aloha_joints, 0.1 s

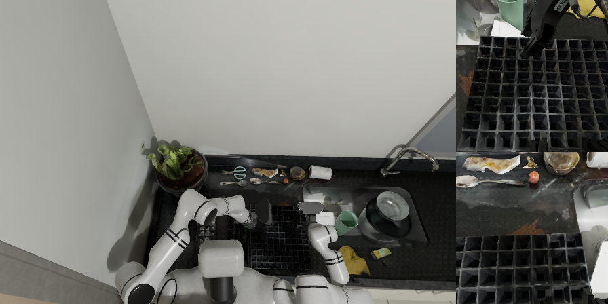R joints 0 95 -93 -112 -146 -81 198, 338 -333 78, 43 0 -90, 0 -100 0, 43. L joints -123 -110 32 -62 134 24 -86, 291 -165 80, 0 -47 -88, -100 -1 0, 45. Camera -91 -10 1283, 56 2 -83, 3 -100 0
[-2.155, -1.918, 0.553, -1.089, 2.343, 0.425, -1.509, 0.73, 0.004, 1.651, -1.619, -1.960, -2.540, -1.410, 3.461, 0.69]

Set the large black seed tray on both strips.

[-2.148, -1.960, 0.563, -1.042, 2.340, 0.431, -1.523, 0.72, 0.015, 1.666, -1.632, -1.922, -2.555, -1.380, 3.449, 0.69]
